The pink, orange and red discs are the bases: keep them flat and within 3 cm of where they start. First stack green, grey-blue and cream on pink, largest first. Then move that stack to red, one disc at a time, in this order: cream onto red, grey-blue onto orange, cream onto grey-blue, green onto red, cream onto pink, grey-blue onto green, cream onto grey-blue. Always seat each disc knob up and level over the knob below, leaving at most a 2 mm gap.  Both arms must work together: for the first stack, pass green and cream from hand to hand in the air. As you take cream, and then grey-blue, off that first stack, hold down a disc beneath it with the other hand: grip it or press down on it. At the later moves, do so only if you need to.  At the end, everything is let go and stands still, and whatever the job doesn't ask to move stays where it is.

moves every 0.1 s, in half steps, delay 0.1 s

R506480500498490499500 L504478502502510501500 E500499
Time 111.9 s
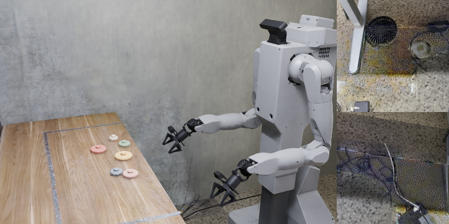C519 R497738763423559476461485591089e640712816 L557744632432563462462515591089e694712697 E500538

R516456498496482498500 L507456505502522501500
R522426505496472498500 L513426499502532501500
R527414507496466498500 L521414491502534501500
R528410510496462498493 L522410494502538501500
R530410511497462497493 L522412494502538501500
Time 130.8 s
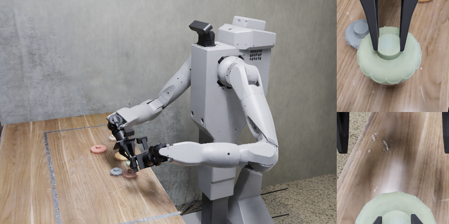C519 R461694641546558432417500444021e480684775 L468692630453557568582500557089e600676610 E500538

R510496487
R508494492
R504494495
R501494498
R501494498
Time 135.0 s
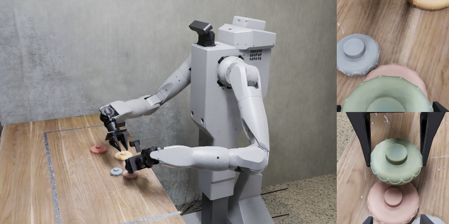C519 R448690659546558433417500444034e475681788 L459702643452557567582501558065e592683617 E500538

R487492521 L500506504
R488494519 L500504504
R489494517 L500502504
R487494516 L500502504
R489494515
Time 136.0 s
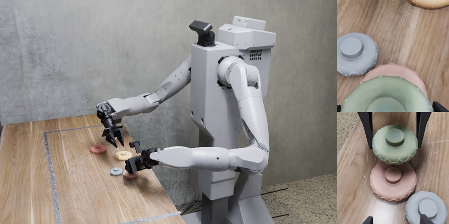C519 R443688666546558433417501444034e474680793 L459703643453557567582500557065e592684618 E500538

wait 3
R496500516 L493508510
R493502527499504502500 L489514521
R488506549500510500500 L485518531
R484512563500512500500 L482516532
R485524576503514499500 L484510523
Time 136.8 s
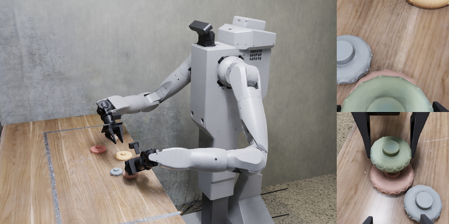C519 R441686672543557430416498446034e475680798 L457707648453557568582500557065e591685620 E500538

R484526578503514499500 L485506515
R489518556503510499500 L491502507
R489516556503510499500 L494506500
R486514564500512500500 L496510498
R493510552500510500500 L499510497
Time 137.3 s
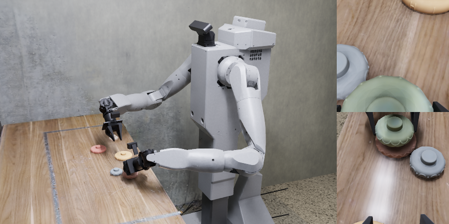C519 R438688687537558427411499454034e479681813 L455709651453557568582500557065e589687622 E500538

R488522560503512499500 L500510500
R486518564503514499500 L500512500
R493514552501510498500 L498510499
R491518557503510499505 L498508499
R486516564500512500505 L500508500
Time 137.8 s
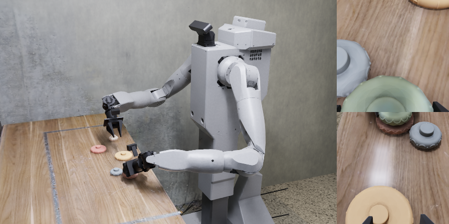C519 R435690701530558424407499463035e484681825 L455711651453557567582500557065e589688622 E500538

R493514552501508498500 L500506500
R490520559503510499500 L500504500500500500519
R488516564502512501500 L500504500500500500519
R489512552500510500500 L500502500500500500518
R490520559503510499500 L504488495499496497500
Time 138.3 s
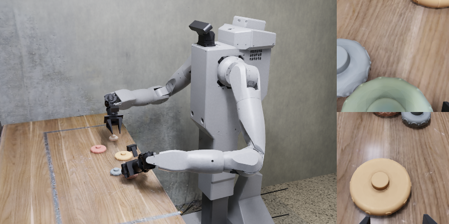C519 R432691714523557421404498471038e490680836 L455711651453557567582501557081e589688622 E500538

R488516564503512499500 L506476492498492495500
R493516553503510499500 L505478493497494497500
R490520559503510499506 L503476488494486493500
R488514564500512500506 L501476487492476488500
R493512552500508500500 L502480494493482491500
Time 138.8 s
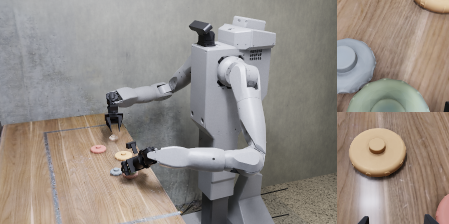C519 R428693727516557420402499479041e495678846 L455707650450561562577498564083e590687621 E500538

R493522558503510499500 L499482497493482491500
R489518563501512498500 L493482495490476487500
R491512553501510498500 L493486495493480491500
R493522558504510500505 L486482503495482491500
R488516564502512501505 L480486502492476488500
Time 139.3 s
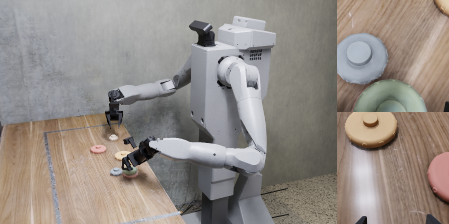C519 R425695741510558419401499487044e502674855 L454704649447569549564496577083e590687621 E500538

R491514553501508498500 L480486502492482492500
R493520558503508497500 L478484510494484493500
R491518563503512499500 L475494507492478488500
R489512552500510500500 L485494489490480487500e474358367
R495524554503508499500e529494523 L477484467484472487500e460348374
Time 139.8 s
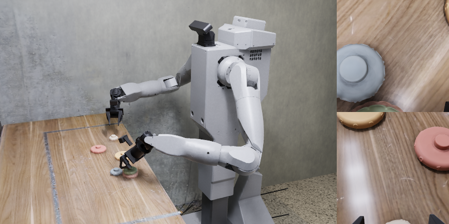C519 R422695754503557418400498495047e507671863 L450705654446574540553493584083e585683617 E500538

R494524550501510498500 L475486466483466484500e448350391
R492520549501510498500 L478494475484466482500e440354405
R498532536502508496500 L480506481483460478500e429362420
R498534525501506498500 L479512478480456476500e423374435
R495524517500506500500 L479510472480456476500e424390448
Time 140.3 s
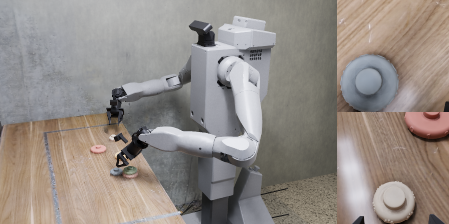C519 R421699763498557418400499501047e513669867 L445703654446578530543495590083e578667605 E500538

R497520507 L482512471483462480500e434402457
R501518498 L488516473485472483500e443414465
R500518496 L487516475488480488500e453426472
R499520491 L487512475490486493500e462438477
R499522491 L483506480493490497500e470450483
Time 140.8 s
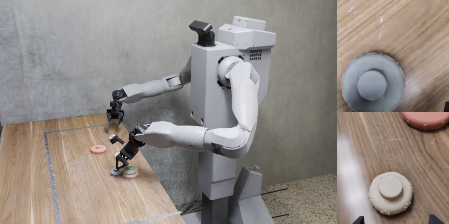C519 R421703764497557418400499503047e514670867 L443707654450585517529498596083e569655599 E500538

R499518493 L482498486496496500500
R497508497 L487490490
R496504500 L492490494
R496502500
R497504501
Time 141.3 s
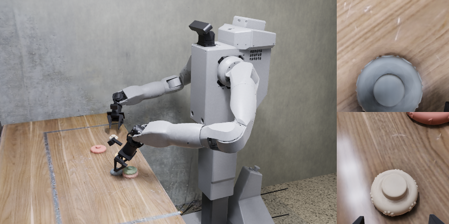C519 R421705763497557418400500503047e514671866 L441708652450586513526500596083e566650597 E500538

R497504501
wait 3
R501510481500500500495
R500518463500500500495
R503522451501500498493 L490520502
R501520451 L482540506e473486502
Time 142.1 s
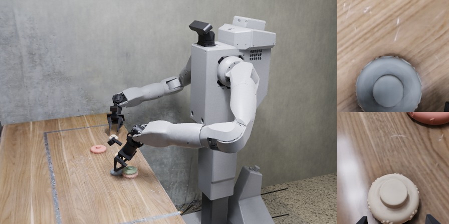C519 R421708759497558419400499504041e513673864 L441708652450586514526500596083e565649598 E500538

R496516464 L475542507e464480502
R494514474 L479532509
R497510486 L470500500
R499508493 L485504500
R499504497500500500495 L497504501502500501495e491482496
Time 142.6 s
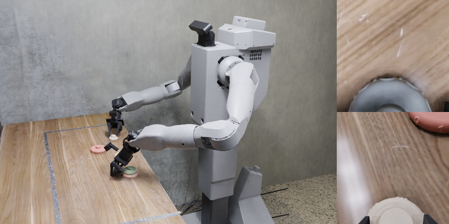C519 R421712752497558419400500504039e512678859 L436715653450585513526500597083e559648599 E500538

R498502499500500500495 L500504500500500500495e493482495
R500500500500500500492 L500498496500500500492
R500502500500500500492 L497494497500498500492
R500502500500500500492 L501502498500498500492
R500502500500500500492 L503502499500500500492
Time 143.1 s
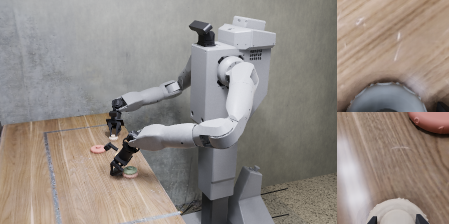C519 R421713752497558418400500504027e512678858 L436715653449585514526500597070e558646598 E500538

R499502502500500500492 L503502499500500500492
R500502500500500500492 L502502501500500500492
R502502501500500500492 L500502500500500500492
R502502501500500500495 L500502500500500500492
R500502500500500500495 L500502500500500500492
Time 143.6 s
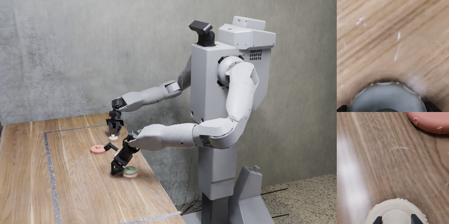C519 R421712752496558418400499504021e512678858 L436715653449585514526499597056e558646598 E500538

R500500500500500500506 L502500501500500500492
L502502501500500500495
L500502500500500500495
R500478500 L501486498500500500506
R500458500 L500468500500502500500
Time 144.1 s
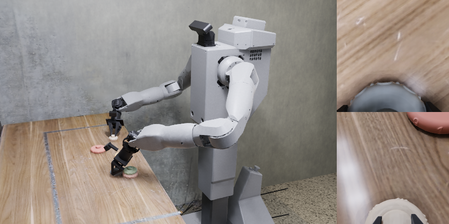C519 R421712752496558418400500504021e511678858 L436715653450585514526500597055e559645598 E500538

R506438481500492500500 L514450493500512500500
R512424462499486502500 L527434488499520502500e522436468
R512438440499486502500 L540432473497522503500e537428464
R518456427497486503500 L545436465497520503500
R520474428497488501500 L547446466499518502500
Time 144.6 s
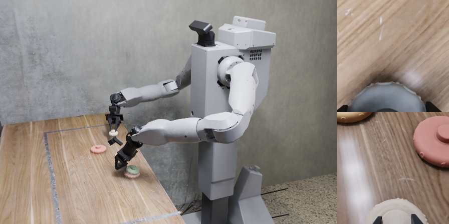C519 R423702745502559419400500498021e507677856 L443706653453585522539498592055e563637593 E500538

R523476425498488499500 L548458468497518501500
R523476425498486499500 L554464475497520501500
R518470427497488503500 L553464477500518500500
R516470426497488503500 L536476481500512500500
R519474425497488501500 L519486486498508504500
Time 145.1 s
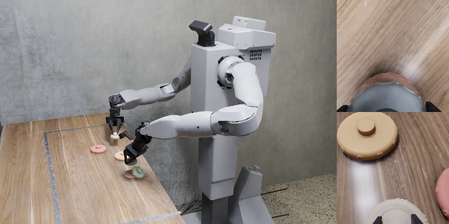C519 R428699728510559420401500488021e500680847 L456698648457586529554498584055e575628588 E500538

R520474426498488499500 L511492494498506504500
R518472427497488501500 L505506509
R518472427497488501500 L492514508e493520506
R518476427498488499500 L488520508e488526508
R520476426498488499500 L496520509
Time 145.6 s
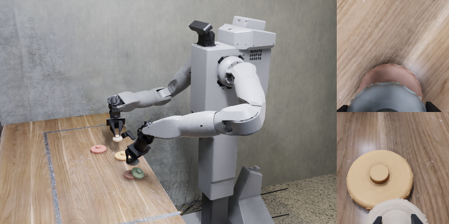C519 R434696711518558421403500477021e493683835 L457697647456585530557501582055e578628588 E500538

R519476425497488501500 L503514508
R519474430497488501500
R517476433500488500500
R515478443500490500500
R509480452497494501500
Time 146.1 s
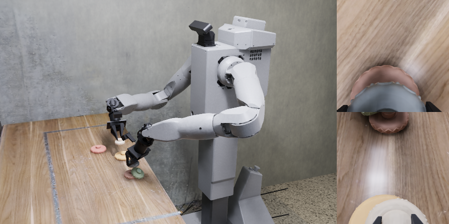C519 R439693695526559423405500468021e487685822 L458701648457585530557499582055e577630588 E500538

R509484463497494501500
R510490472
R507490477500496500500
R506490481498496499500
R505490483
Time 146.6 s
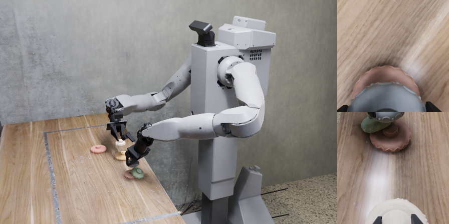C519 R441691687529558424407500465021e484685816 L457700648457585530557499582055e577630588 E500538

R507492483500496500500
R507492483
R504490484
R504490486498498499500
R503494493
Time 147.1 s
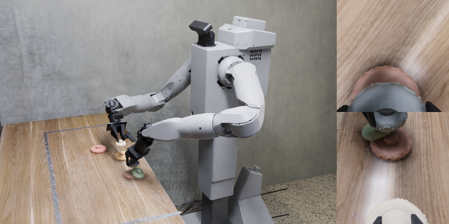C519 R441690683530558424407499463021e483685813 L457700648457585530557499582055e577630588 E500538

R503496497
R502496501
R502496501
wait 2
L493500486
L488500471
L479500448
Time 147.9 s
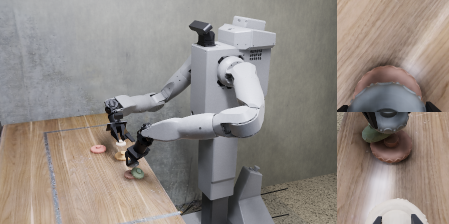C519 R442690683531558424407500462021e483685812 L457700647458585530557499582055e577630588 E500538

L475498435
L473500426
L473500426
L479500448e497508503
L479512452e494516504
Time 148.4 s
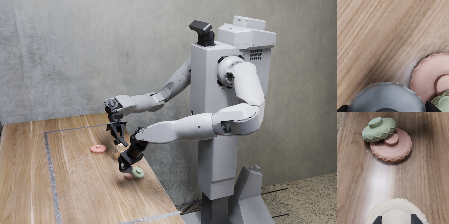C519 R442690683531558424407500462021e483685812 L450699631457585530557500582055e576628588 E500538

L482530451
L493538465
L500552478
L502564496
L501566503
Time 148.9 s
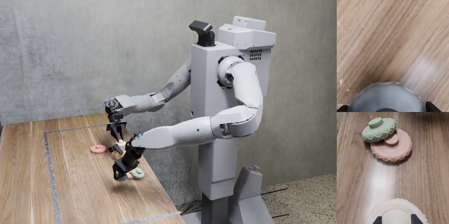C519 R442690683531558424407500462021e483685812 L446704621456585529556501583055e574630589 E500538

L507562505e495538511
L507544505e501534509
L507534505
L508530506
L505518504
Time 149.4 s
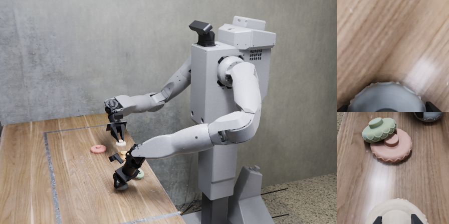C519 R442690683531558424407500462021e483685812 L447715621457585529557500582055e573636591 E500538

L503512503
L503510503
L502508505501502498525
L502508505501502498525
L503506503500502500516
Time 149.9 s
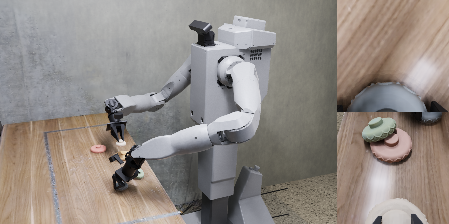C519 R442690683531558424407500462021e483685812 L446715621457585530557500582070e573637591 E500538

L504506502
L504504500
L504504502
L502504501
L506484496501498503500
L511462494502498505500
L531446498508494517500
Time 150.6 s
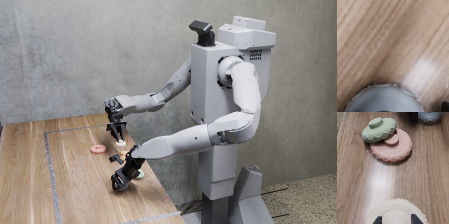C519 R442690683531558424407500462021e483685812 L447715622457585530558500582079e575636590 E500538

L544436499514490528500
L564460512516490529500
L581494519514490523500
L561508519509494515500e574504501
L555500523511494515500e570502504
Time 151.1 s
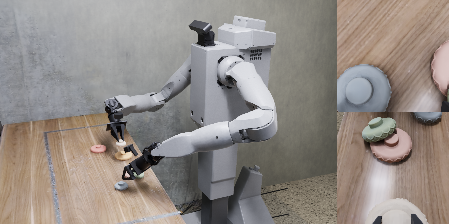C519 R442690683531558424407500462021e483685812 L458704625437570535551503586079e594633588 E500538

L556490528513492525500
L553498523512494518500
L558506516510494513500
L548500516510492517500
L547492528512496518500
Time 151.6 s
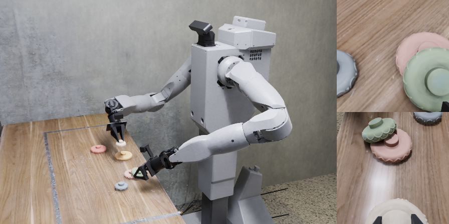C519 R442690683531558424407500462021e483685812 L469703631424554537546504589079e608632588 E500538

L532502511505496509500
L523508507503496508500
L519502512504496510500
L521504517507496509500
L522508516506498507500
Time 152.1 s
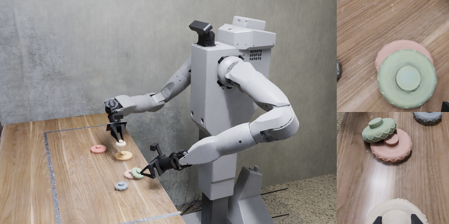C519 R442690683531558424407500462021e483685812 L475702635418543537543503590079e614630589 E500538

L515506506502498505500
L504506502
L495508502
L492512503
L492514508
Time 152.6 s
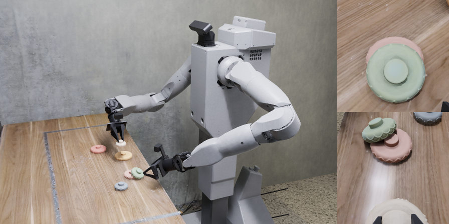C519 R442690683531558424407500462021e483685812 L477704637416540537542503591079e615630589 E500538

L496510505
L497506503
hold
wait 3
L486506507
L474514515
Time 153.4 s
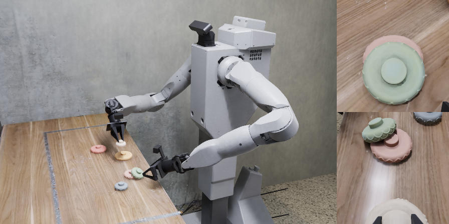C519 R442690683531558424407500462021e483685812 L476706637416540537542503591079e613633589 E500538

L460522527
L456524533
L455524529
L459520524
L470514515
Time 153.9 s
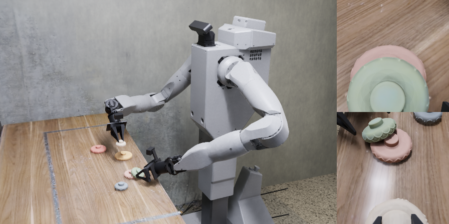C519 R442690683531558424407500462021e483685812 L468711643416540537542503591079e605639590 E500538

L478510510
L487504505500500500495
L494502500500498500495
L499500497500498500492
L499498497500500500492
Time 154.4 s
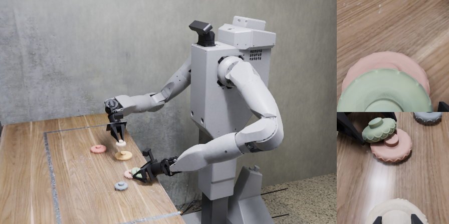C519 R442690683531558424407500462021e483685812 L464713645416540537542503591073e601642591 E500538

L498498499500500500492
L498498499498500499492
L500500500498500499492
L500500500500500500495
L501500498500500500495
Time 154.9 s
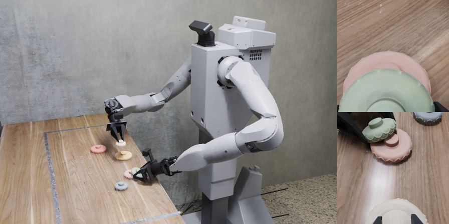C519 R442690683531558424407500462021e483685812 L464713645416540537541503591066e601642591 E500538

L503482499500500500506
L505462498
L506456496493502486500
L501454492488504473500
L492448492485506470500
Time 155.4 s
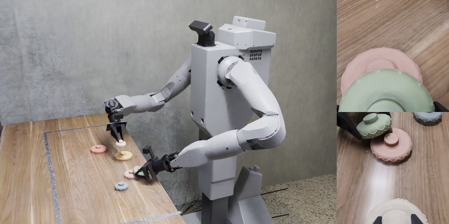C519 R442690683531558424407500462021e483685812 L466710645421549536542502591066e602639590 E500538

L488444497484506471500
L487452499485504470500
L485458500485506470500
L473474508486506470500
L469488513488506473500e431514504
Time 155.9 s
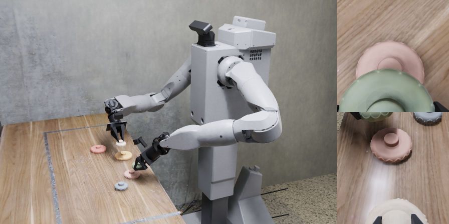C519 R442690683531558424407500462021e483685812 L466702643441575530546501589066e596635588 E500538

L473496512494504484500
L484502513
L493514506
L495516502
L491514505
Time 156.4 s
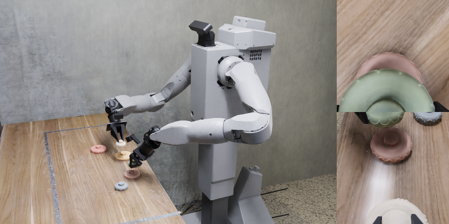C519 R442690683531558424407500462021e483685812 L461701645449581528548500588066e587636589 E500538

L492514509e485496500
L494514508e486492498
L494504504
L486484498
L489486500
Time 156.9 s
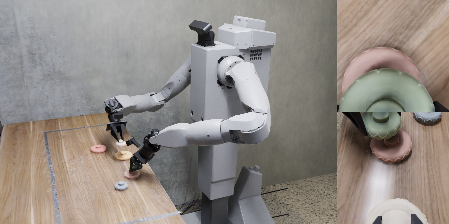C519 R442690683531558424407500462021e483685812 L461706646451582528549499587066e585636589 E500538

L496496500
L496498500
L496496500
L497498501
hold
L490506504
L482514507
